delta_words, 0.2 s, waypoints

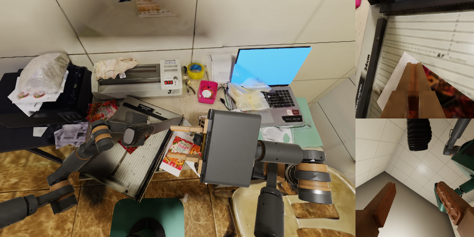R -3 295 116, -99 -13 6, -12 57 -81, 43. L -129 730 342, 51 80 31, -12 42 -90, 0. Camera 793, 0 87 49, 100 0 0

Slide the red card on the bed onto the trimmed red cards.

R down 1 tipaway 0 open 1 L right 1 down 4 near 1 tipaway 0
